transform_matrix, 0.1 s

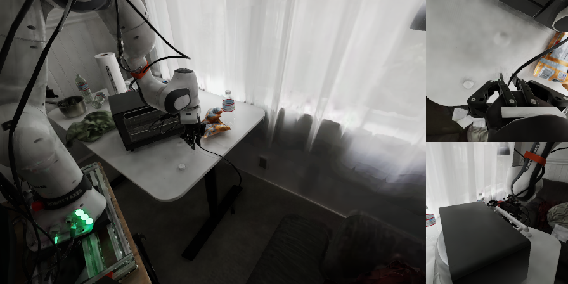R 474 84 31, 0 0 -100, 98 21 0, 31. Camera 145 -581 632, 42 66 -63, 81 -58 -6
matrix: -0.208 0.978 0.000 0.474 0.978 0.208 0.004 0.084 0.004 0.000 -1.000 0.031; gripper: 0.031

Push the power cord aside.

matrix: -0.214 0.977 -0.002 0.472 0.977 0.214 0.005 0.082 0.005 -0.001 -1.000 0.033; gripper: 0.030
